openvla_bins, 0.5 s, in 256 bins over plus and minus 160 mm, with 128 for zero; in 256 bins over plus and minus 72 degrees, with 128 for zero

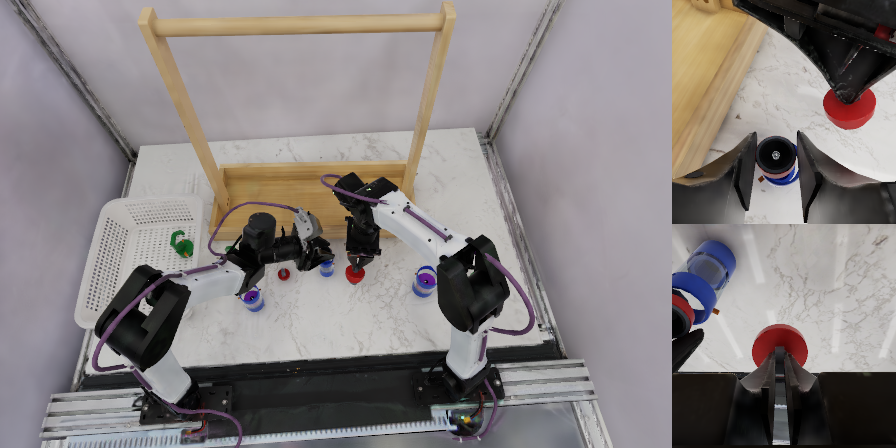R 50 94 933, -9 47 88, 99 11 5, 7. L -21 61 949, 91 -13 39, 33 80 -50, 31. Camera 965, -1 -50 -87

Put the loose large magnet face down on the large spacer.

128 128 128 128 128 128 0 128 128 128 128 128 128 0
